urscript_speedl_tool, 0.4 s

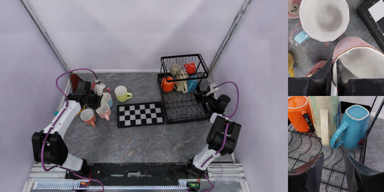R 355 844 553, -41 13 90, 91 1 42, 37. L -285 843 463, 26 84 48, 86 3 -51, 7. Camera 981, 0 85 53, 100 0 0

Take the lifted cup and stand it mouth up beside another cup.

speedl(in_tool([-0.001, 0.001, 0.001, 0.00, 0.00, 0.00]), a=5) # right
rq_move(149) # right
speedl(in_tool([-0.018, 0.004, 0.015, -0.01, -0.02, -0.01]), a=5) # left
rq_move(255) # left
